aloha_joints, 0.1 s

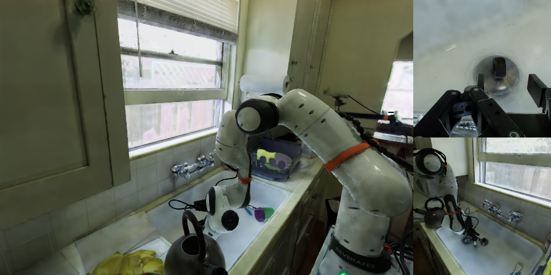R joints 9 52 -3 -118 -142 138 -5, 578 -23 -97, 68 -37 -63, -47 -88 0, 56. Camera 13 621 609, 64 -72 -28, -74 -67 3
[0.157, 0.907, -0.060, -2.060, -2.472, 2.414, -0.093, 0.63]

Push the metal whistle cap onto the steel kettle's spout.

[0.155, 0.912, -0.061, -2.053, -2.472, 2.416, -0.096, 0.63]
